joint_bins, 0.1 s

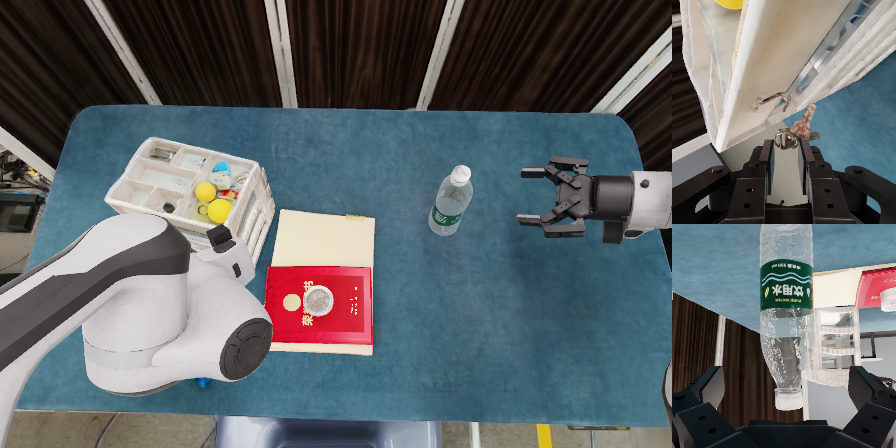R joints -21 27 -14 -112 65 92 -6, 545 -359 194, 23 88 -40, -96 27 3, 85. L joints -30 -16 16 -158 87 129 -66, 447 266 226, 53 62 -57, -62 -17 -76, 17. Camera 243 -28 859, 35 0 -94, -1 -100 0

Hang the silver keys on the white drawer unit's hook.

128 128 128 128 128 128 128 255 128 132 128 131 129 129 126 0
